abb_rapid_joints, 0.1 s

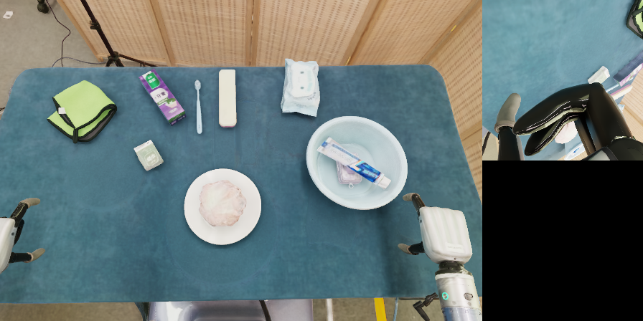R joints 10 -63 7 -111 -66 76 -29, 343 -400 126, 33 36 -87, 94 -11 31, 96, tips -23 72 136, -31 154 142, -31 82 86, -44 80 72, -56 85 58. L joints -5 -66 -2 -94 83 86 9, 325 418 141, 44 -44 -78, 87 1 49, 100, tips 26 62 138, 36 149 138, 39 76 92, 48 77 72, 67 76 67. Camera 221 -25 806, 37 0 -93, 1 -100 1
T_ROB_R: MoveAbsJ [10.3,-63.0,7.4,-110.7,-66.3,76.2,-28.6], vmax, fine, tool0;
T_ROB_R: g_MoveTo 95.9;
T_ROB_R: Set_thumb [-22.8,72.0,135.7];
T_ROB_R: Set_index [-31.0,153.8,141.8];
T_ROB_R: Set_middle [-30.7,82.4,86.0];
T_ROB_R: Set_ring [-43.5,80.5,72.4];
T_ROB_R: Set_little [-56.2,84.8,57.9];
T_ROB_L: MoveAbsJ [-4.6,-65.7,-2.1,-93.7,83.4,85.6,8.7], vmax, fine, tool0;
T_ROB_L: g_MoveTo 100.0;
T_ROB_L: Set_thumb [26.0,61.7,138.2];
T_ROB_L: Set_index [36.3,148.6,138.1];
T_ROB_L: Set_middle [38.6,76.1,92.0];
T_ROB_L: Set_ring [48.4,76.6,71.8];
T_ROB_L: Set_little [66.7,76.2,67.3];

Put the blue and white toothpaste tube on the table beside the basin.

T_ROB_R: MoveAbsJ [19.3,-63.2,14.5,-120.5,-43.0,77.4,-45.0], vmax, fine, tool0;
T_ROB_R: g_MoveTo 86.5;
T_ROB_R: Set_thumb [-22.6,74.3,134.6];
T_ROB_R: Set_index [-31.4,151.4,142.1];
